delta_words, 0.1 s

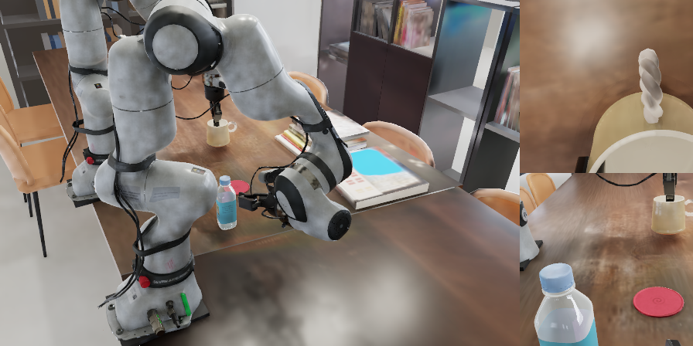R -14 672 995, -51 30 81, 86 10 50, 89. L -173 748 1592, -2 100 7, 26 7 -96, 6. Camera 838, 0 52 85, 100 0 0

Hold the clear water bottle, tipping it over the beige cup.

R left 11 down 48 away 8 tipaway 3 ccw 13 tipright 2 L right 5 up 23 near 43 cw 8 close 6
